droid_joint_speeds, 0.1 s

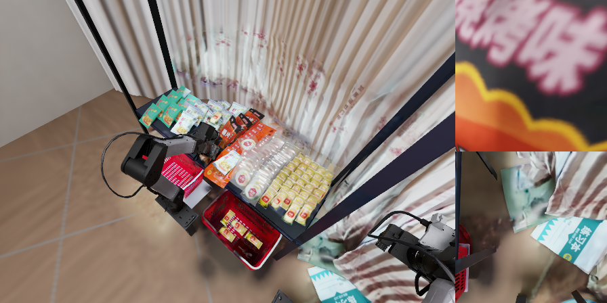R joints -13 78 98 -85 -6 -11, 275 -354 306, 45 1 -89, -1 -100 -1, 94. L joints 11 80 37 -16 -10 3, 311 397 57, 48 26 -84, 22 -96 -17, 77. Camera -85 -67 867, 45 38 -81, 65 -76 0

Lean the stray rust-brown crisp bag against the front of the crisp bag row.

[0.00, 0.00, 0.00, 0.00, 0.00, 0.00, 0.00, 0.21, -0.24, -0.42, 0.57, 0.34, 0.29, 0.20]
